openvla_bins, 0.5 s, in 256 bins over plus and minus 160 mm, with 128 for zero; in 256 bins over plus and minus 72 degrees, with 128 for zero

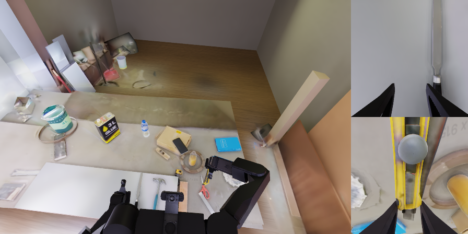R 267 390 1250, -1 53 85, -95 -26 15, 31. L -337 532 1096, -2 33 94, 100 3 1, 44. Camera 1281, 2 -69 -72

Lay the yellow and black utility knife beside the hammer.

36 167 94 129 120 119 7 128 128 128 128 128 128 114
